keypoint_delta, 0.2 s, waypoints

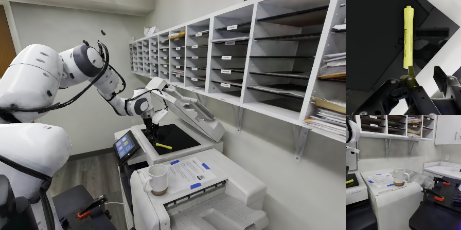R -120 500 1004, 20 97 12, -45 20 -87, 36. Camera 592, 0 32 95, 100 0 0

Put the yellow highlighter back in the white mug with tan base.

R501506533502507465504494472
